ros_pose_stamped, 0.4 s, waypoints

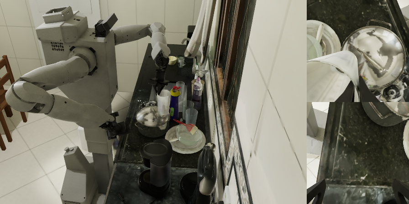R 266 -304 197, 20 54 -82, 92 17 34, 89. L 426 -20 307, -7 -30 -95, -93 36 -4, 6. Camera 646 -1518 1281, -14 81 -56, 99 16 0
right_pose: {position: {x: 0.2659, y: -0.3042, z: 0.1970}, orientation: {x: -0.576, y: -0.759, z: -0.291, w: 0.087}}
right_gripper: {position: 0.0888}
left_pose: {position: {x: 0.4262, y: -0.0198, z: 0.3070}, orientation: {x: 0.555, y: -0.817, z: 0.107, w: 0.117}}
left_gripper: {position: 0.0061}

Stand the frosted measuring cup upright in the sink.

right_pose: {position: {x: 0.2660, y: -0.3041, z: 0.1970}, orientation: {x: -0.576, y: -0.759, z: -0.291, w: 0.086}}
right_gripper: {position: 0.0900}
left_pose: {position: {x: 0.3654, y: 0.1362, z: 0.3078}, orientation: {x: 0.550, y: -0.820, z: 0.110, w: 0.118}}
left_gripper: {position: 0.0000}
